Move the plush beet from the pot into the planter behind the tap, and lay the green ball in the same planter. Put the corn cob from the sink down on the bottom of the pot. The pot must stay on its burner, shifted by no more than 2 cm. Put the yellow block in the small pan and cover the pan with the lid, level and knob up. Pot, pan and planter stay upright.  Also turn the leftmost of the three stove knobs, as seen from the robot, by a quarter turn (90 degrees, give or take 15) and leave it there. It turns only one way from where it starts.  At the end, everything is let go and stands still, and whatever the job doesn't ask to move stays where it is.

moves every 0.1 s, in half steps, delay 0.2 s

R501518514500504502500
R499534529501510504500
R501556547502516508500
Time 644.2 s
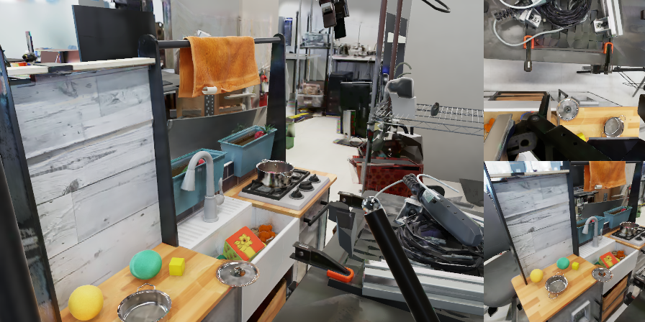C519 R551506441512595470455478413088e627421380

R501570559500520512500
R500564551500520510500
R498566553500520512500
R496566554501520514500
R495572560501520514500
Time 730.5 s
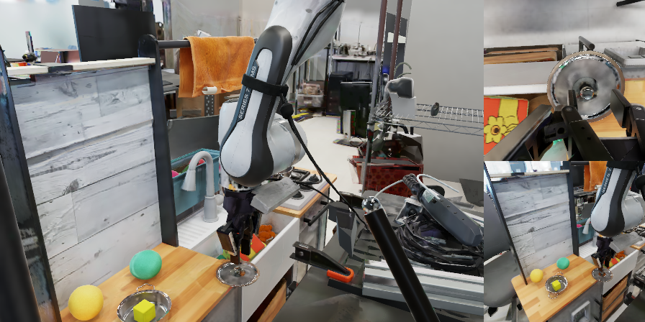C519 R505623435500600499446500416041e556463402

R487540509
R487540507
R487536507
R487532507
R487530509
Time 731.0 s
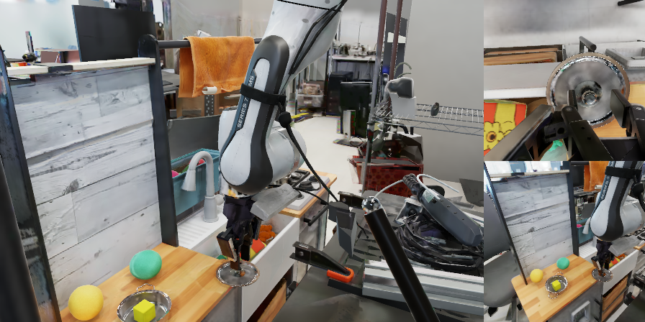C519 R505627435500600499446500416041e555465403

R487526509
R489524508
R489522506
R489520506
R489520506
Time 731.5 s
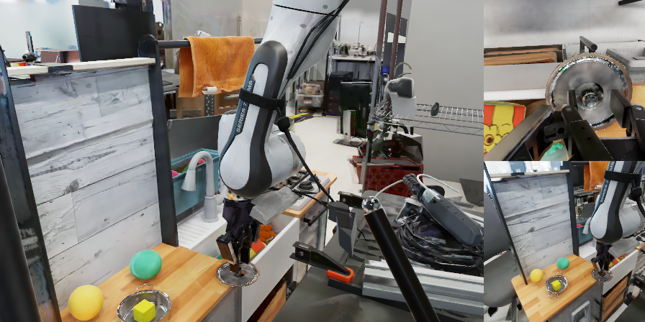C519 R505628435500600499446500416041e554467403

R489520506
R491518506
R493514505
R496508503
hold
hold
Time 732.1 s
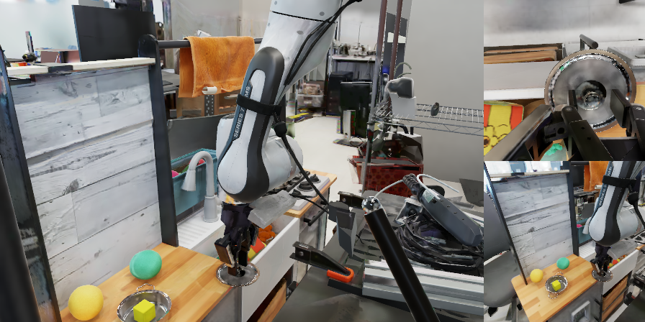C519 R504631436500600499446500416041e553469404

R500496498
R502494498
R502496500
R502496500
R502496500
R502496500
R502496500
R502496500
R502496500500500500460
R502496500500500500460
R502496500500500500462
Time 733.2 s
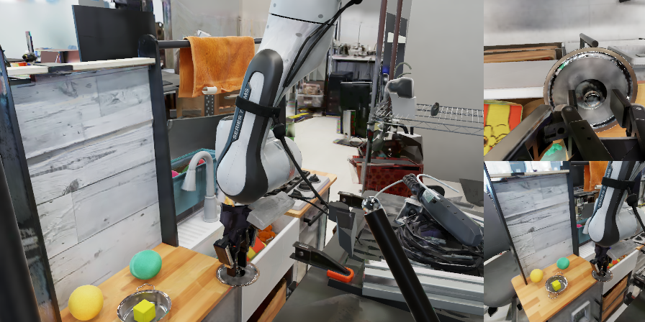C519 R503631436500600499446499416038e553470404

R502496500500500500472
R504496499500500500482
R504498499500500500483
R504498499500500500483
R504498497500500500484
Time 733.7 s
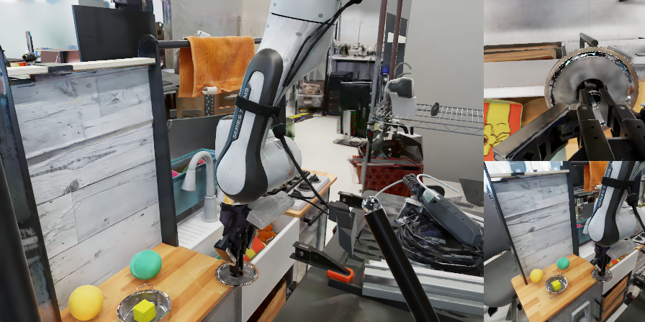C519 R503631436500600499446499416017e553470404

R502498498
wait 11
R500480500
R500458500
R493428495
R489404488
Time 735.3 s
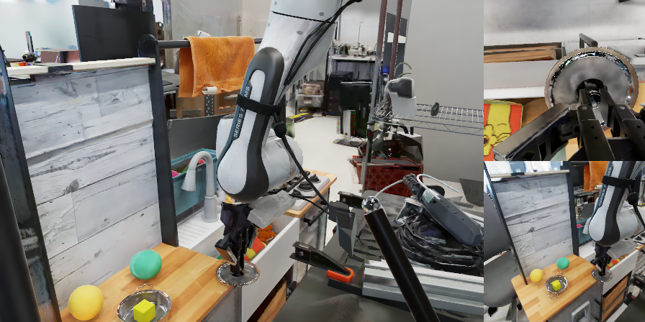C519 R503629436499600500446499416017e554467403

R473410468
R460424451
R459446445499502494490
R452470440501504494490
R446488443500504492490
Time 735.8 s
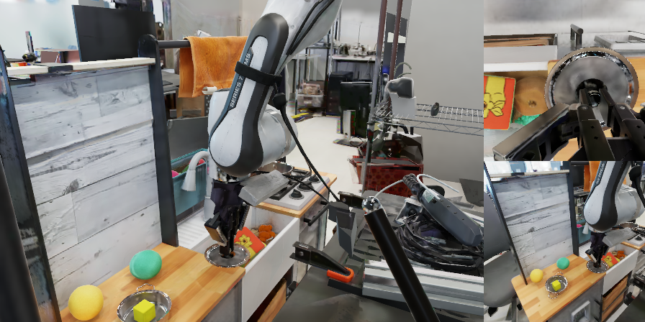C519 R495614430496600499448498415017e557459397

R448498455500504492490
R439504457500504492490
R431510460503506493490
R441514471503506493490
R439518467503504493490
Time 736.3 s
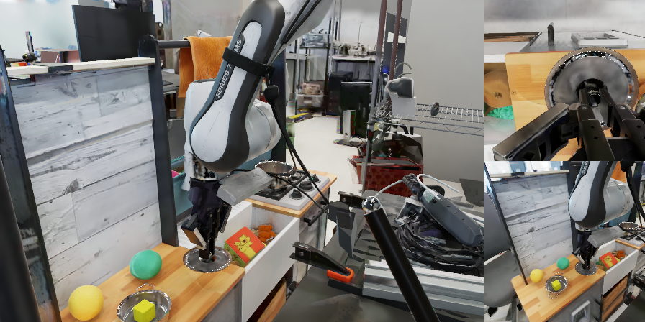C519 R486611419497600498448497415016e556459391

R434520464502504491490
R427518461504504491490
R425518460505504493490
R427518461507504493490
R432520464507502493490
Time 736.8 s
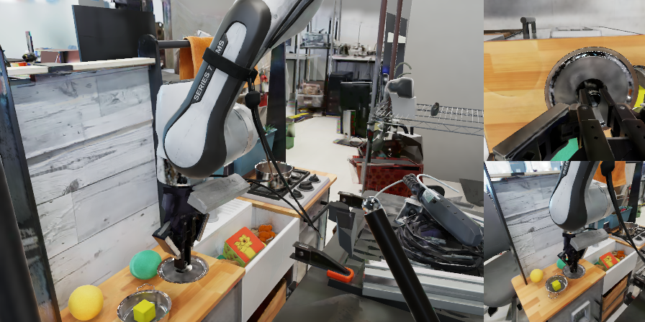C519 R474611410496600497447496415016e552462386

R437522471506502491490
R442522477506502491490
R460522492507504493490
R467532496507504493490
R473538499507504493490
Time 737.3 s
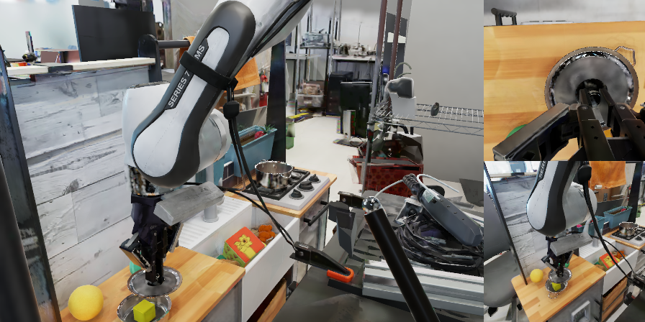C519 R463611401496600497447495415016e549468382

R478536502507502493490
R482538503507502493490
R486538503507502493490
R491538504507502493490
R493532503507502493490
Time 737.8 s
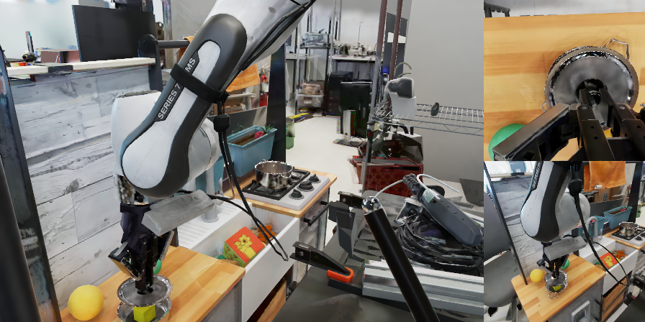C519 R460615400496600497447495415016e547472381

R493530505507502493490
R493530505507504493490
R493528507507504493490
R495528507507502493490
R495528507507502493490
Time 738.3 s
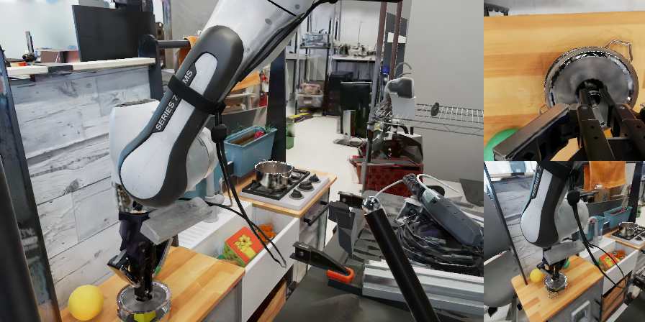C519 R460618400497600497447496415016e546475381

R495524507507502493490
R495522507507502493490
R495518507505502493490
R497516507505502493490
R497514507505502493490
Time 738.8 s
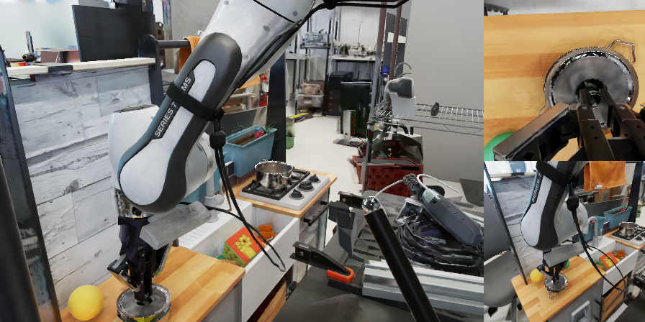C519 R460620400497600497447496415016e546477381

R497514507505502493490
R497514507505504495490
R497510507506502497490
R499506504
hold
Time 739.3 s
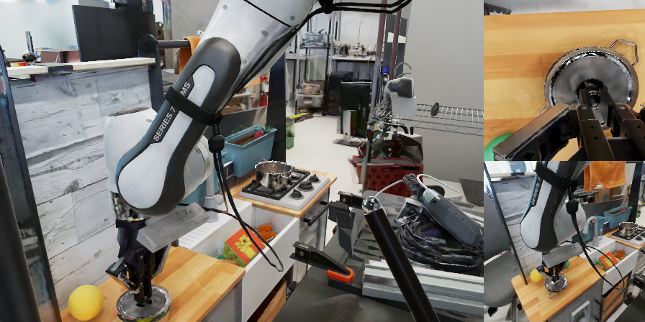C519 R459622400499600499446499416016e545478381

hold
hold
hold
R504498499
R504498499
